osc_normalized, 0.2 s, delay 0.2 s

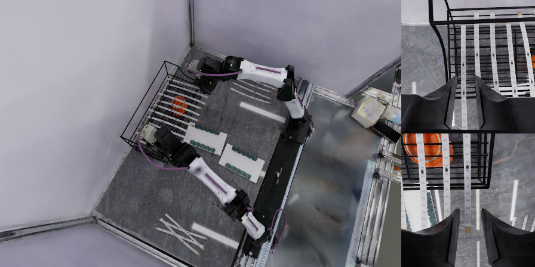R 509 -214 189, 54 0 -84, 0 -100 0, 34. L 577 148 214, 77 -2 -64, -3 -100 0, 27. Camera 305 291 1142, 12 -28 -95, -91 -42 1

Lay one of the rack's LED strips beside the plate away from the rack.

[0.003, 0.001, 0.002, -0.005, -0.012, 0.000, 1.00, 0.032, 0.018, -0.059, 0.003, 0.005, 0.002, 0.34]
